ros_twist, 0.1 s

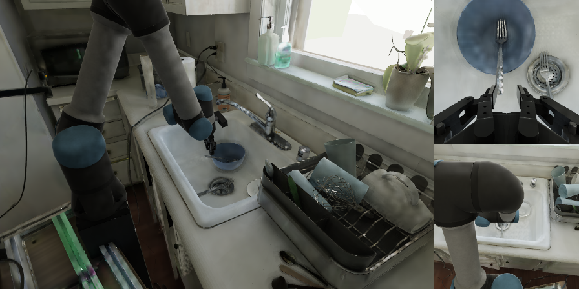R 459 193 -49, 14 9 -99, -6 -99 -10, 33. Camera 82 -623 555, 38 75 -54, 89 -46 -1

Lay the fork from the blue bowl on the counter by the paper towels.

twist: {linear: {x: 0.000, y: 0.000, z: 0.000}, angular: {x: 0.00, y: 0.00, z: 0.00}}
gripper: {position: 0.033}
